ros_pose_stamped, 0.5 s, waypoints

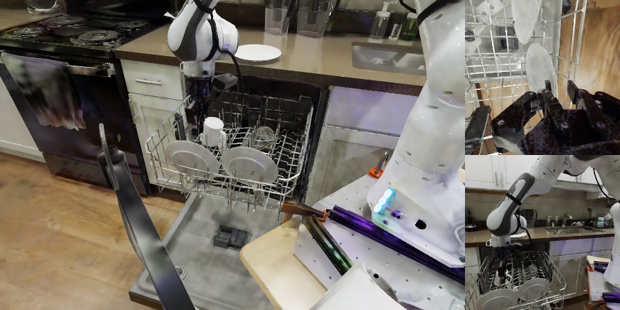R 538 225 -95, -17 19 -97, -62 74 26, 29. Camera -160 548 387, 67 -43 -61, -54 -84 0
pose: {position: {x: 0.5384, y: 0.2249, z: -0.0951}, orientation: {x: 0.337, y: -0.933, z: -0.121, w: 0.049}}
gripper: {position: 0.0285}

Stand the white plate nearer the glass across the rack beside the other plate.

pose: {position: {x: 0.4290, y: 0.1026, z: -0.1010}, orientation: {x: 0.328, y: -0.938, z: -0.106, w: 0.036}}
gripper: {position: 0.0293}
